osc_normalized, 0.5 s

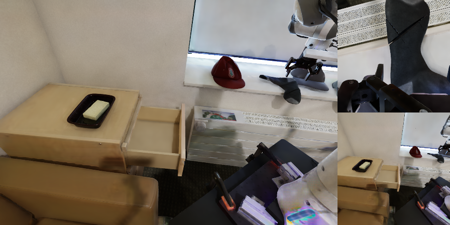R 360 -629 127, 0 -1 -100, 81 58 -1, 90. Camera 76 408 525, 62 -44 -65, -54 -84 6

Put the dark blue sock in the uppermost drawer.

[0.001, 0.000, -0.001, 0.000, 0.000, 0.000, -0.99]
